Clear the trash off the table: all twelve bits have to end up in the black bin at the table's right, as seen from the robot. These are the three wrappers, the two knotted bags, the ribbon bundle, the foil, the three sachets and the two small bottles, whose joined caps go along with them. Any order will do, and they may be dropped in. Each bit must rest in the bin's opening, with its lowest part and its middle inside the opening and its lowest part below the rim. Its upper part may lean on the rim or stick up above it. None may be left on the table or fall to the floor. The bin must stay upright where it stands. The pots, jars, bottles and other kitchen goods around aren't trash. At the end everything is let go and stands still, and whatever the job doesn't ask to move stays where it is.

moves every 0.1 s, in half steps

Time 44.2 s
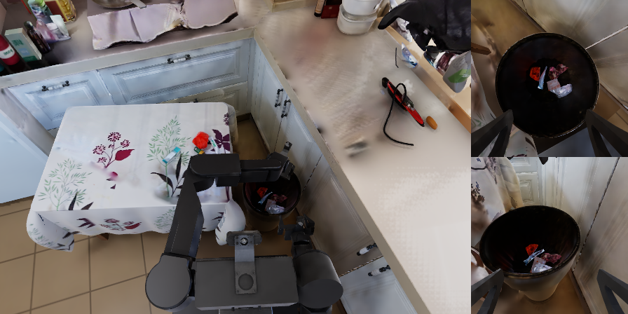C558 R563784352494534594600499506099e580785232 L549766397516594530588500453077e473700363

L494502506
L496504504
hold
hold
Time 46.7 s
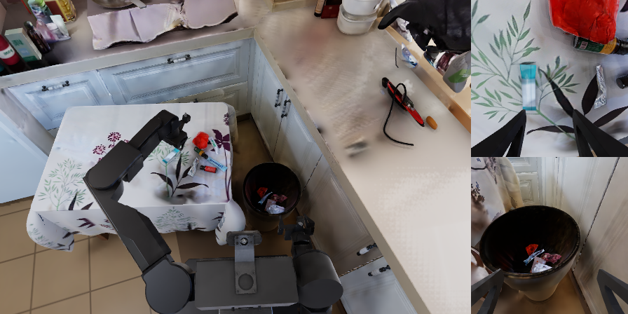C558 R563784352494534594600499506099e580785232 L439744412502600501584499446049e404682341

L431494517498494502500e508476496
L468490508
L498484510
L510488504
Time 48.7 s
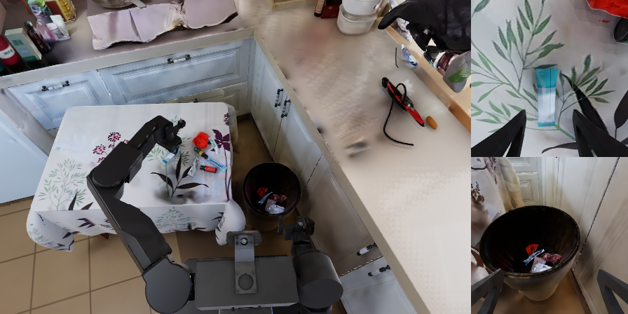C558 R563784352494534594600499506099e580785232 L431757414501600500581499442049e405684343

L494544498
L492526500
L492522500
L492522500498498502495
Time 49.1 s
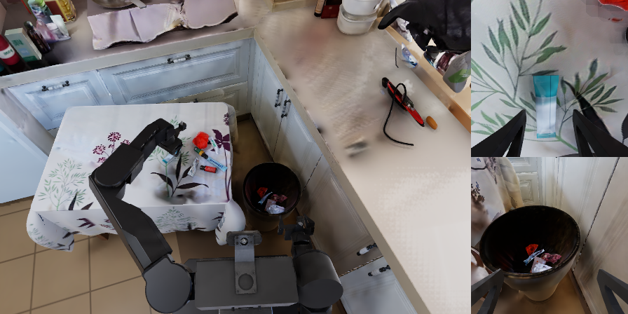C558 R563784352494534594600499506099e580785232 L431760414501600500581499442048e405686344

L492520498498498502495
L494516498498498502492
L494512498498498502492
L494512498498498502492
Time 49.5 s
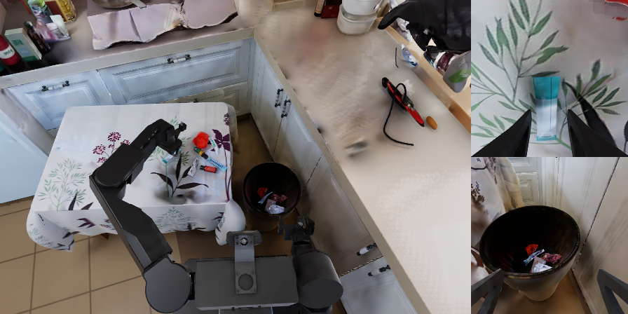C558 R563784352494534594600499506099e580785232 L431761414501600500581499442037e406687344

L494512498498498502492
L494512498498498502492
L494510498498500500492
L496506500500500500492
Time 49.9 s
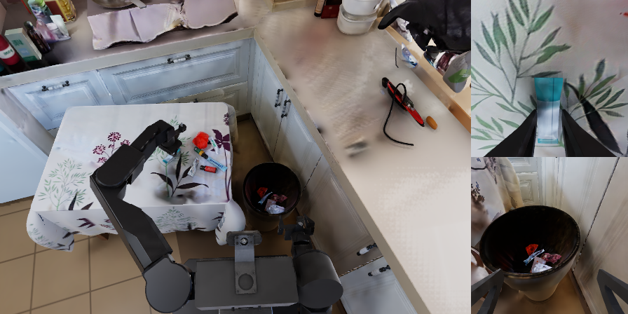C558 R563784352494534594600499506099e580785232 L431762414500600499581499442026e406687345

L496502500500498500492
L498500500500500500492
L500500500500500500492
L500500500500500500492
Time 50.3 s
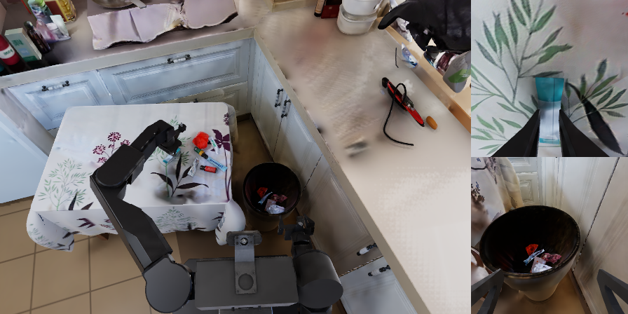C558 R563784352494534594600499506099e580785232 L430762414500600499582500442019e406687345

L500502498500500500492
L500502498500500500493
L500504498500500500494
L500504498500500500495
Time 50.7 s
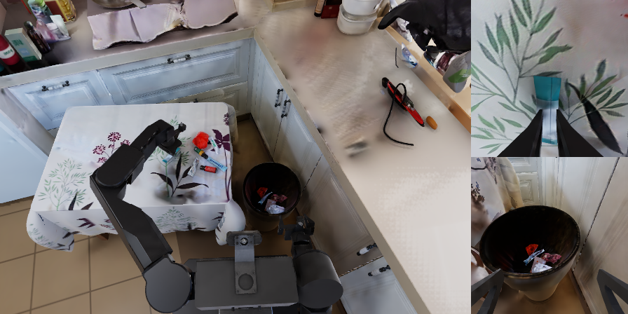C558 R563784352494534594600499506099e580785232 L430762414500600500582500442013e406687345

L500504498498500500495
L498504496498500500495
L500504498500500500495
L498506496498500500495
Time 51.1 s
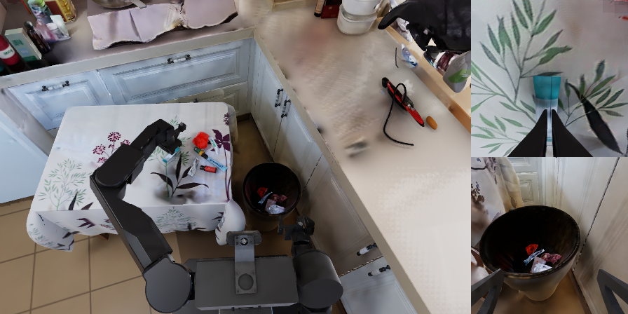C558 R563784352494534594600499506099e580785232 L431761414500600500582500442002e406687345

L498506496
L498508496
L498508496
L498506496
L500480496
L500454498
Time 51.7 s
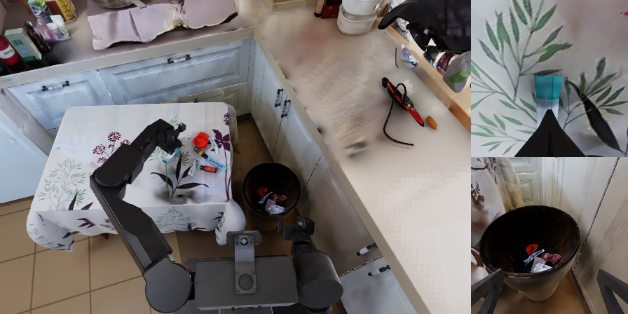C558 R563784352494534594600499506099e580785232 L430761413499600498582499442000e406686344

L508414502
L514382509506500498500
L521390513510502498500
L530422509510502496500
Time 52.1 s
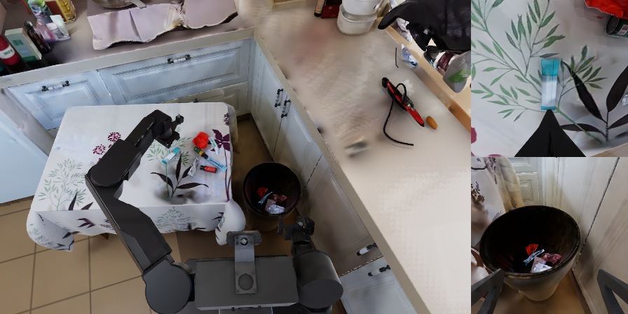C558 R563784352494534594600499506099e580785232 L430747414499600498583500444000e406680342

L526460503504502498500
L522478499e510480498
L518478503504504498500e510480498
L512480503
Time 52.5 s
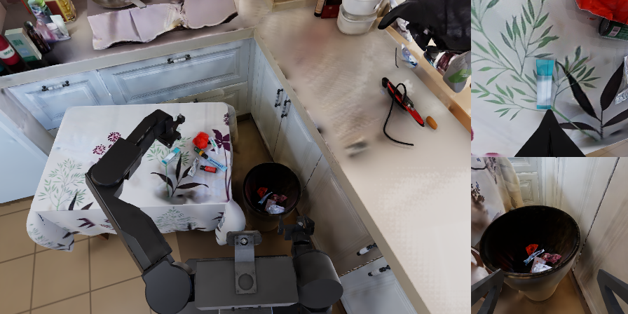C558 R563784352494534594600499506099e580785232 L431747413499600497583499444000e407679342

L514472505506504498500
L514472505504504498500
L510480504
L508490504
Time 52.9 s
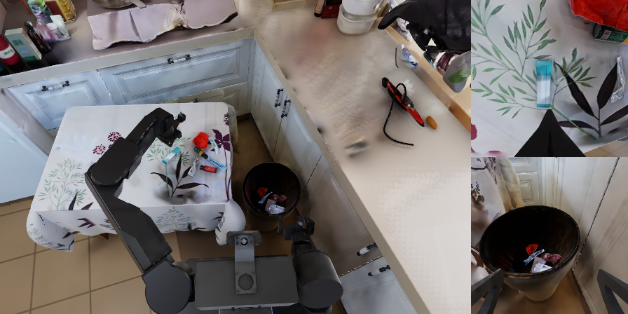C558 R563784352494534594600499506099e580785232 L433744413499600498582500443000e407678342

L504494502
L500494502
L500496500
L498498500
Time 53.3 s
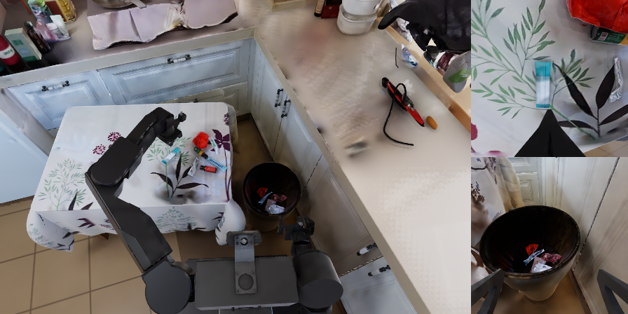C558 R563784352494534594600499506099e580785232 L433744413499600499582500443000e407677342

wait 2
L488530499502500500540
L476562497502500500540
L475584489498498502538
L475602483492498502518
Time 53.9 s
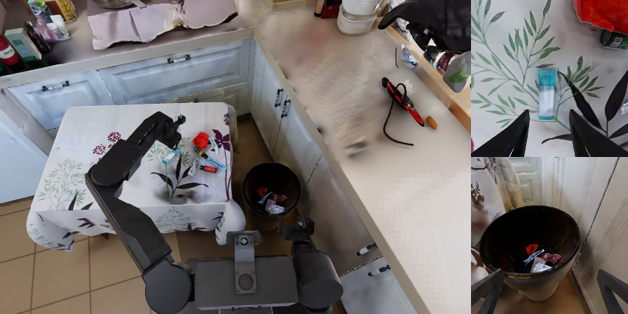C558 R563784352494534594600499506099e580785232 L432752415501600502582500443044e406681343

L485580483492500502506
L490552492
L490530496
L490524496e492520500
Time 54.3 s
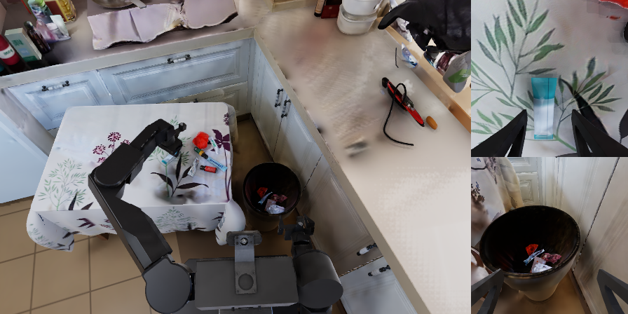C558 R563784352494534594600499506099e580785232 L431760413501600500582500442047e406685344

L490520496500500504495e492518500
L494522494498498500495
L490516494498498502492
L492512494498500500492
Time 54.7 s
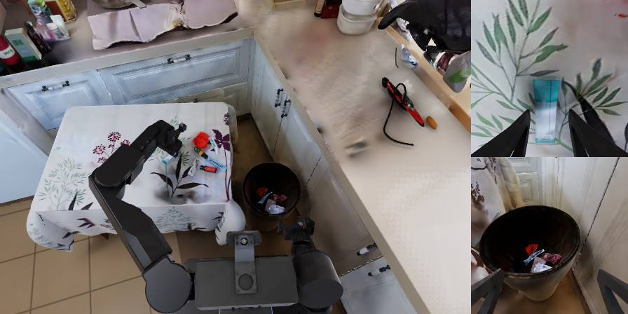C558 R563784352494534594600499506099e580785232 L431761414500600500582500442038e405686344

L492512494498500500492
L490512494498498502492
L490512494498498502492
L494510494498500500492
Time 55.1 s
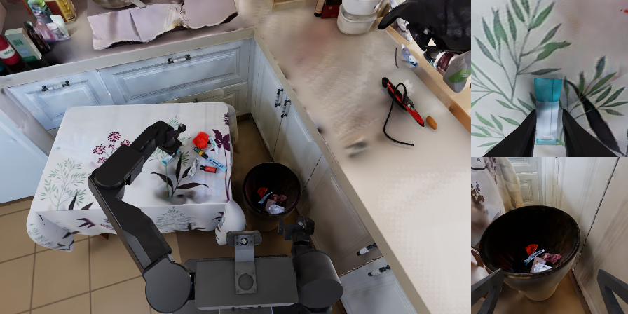C558 R563784352494534594600499506099e580785232 L430762413500600500582500443027e405687344

L498506496498500500492
L500504498500500500492
L500502500500500500492
L500502498500502500492
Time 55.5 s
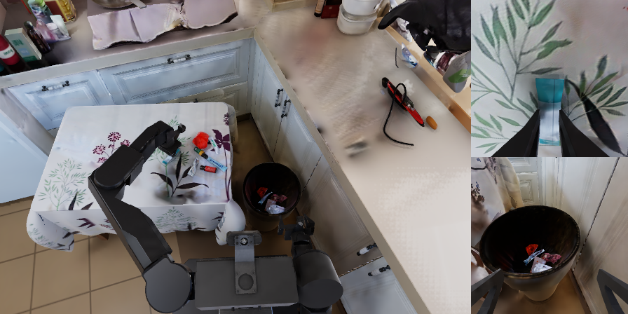C558 R563784352494534594600499506099e580785232 L430762413500600500582500443018e405687344

L500502498500500500492
L500504498500500502493
L500504498498502500494
L500504498498500500495
